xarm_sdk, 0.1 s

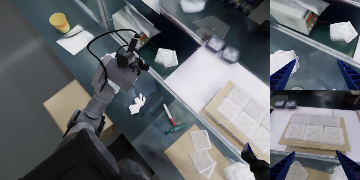R 433 -223 224, 80 12 -59, 15 -99 1, 103. L 363 444 190, 61 33 -72, 45 -89 -2, 103. Camera 139 201 751, 18 21 -96, 74 -67 0
right.set_servo_cartesian([433.1, -223.4, 224.5, 179.1, -53.7, 9.5])
right.set_gripper_position(850)
left.set_servo_cartesian([363.2, 444.5, 190.3, -178.6, -43.8, 26.0])
left.set_gripper_position(850)

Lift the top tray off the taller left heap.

left.set_servo_cartesian([347.8, 469.1, 182.6, -177.8, -41.4, 35.0])
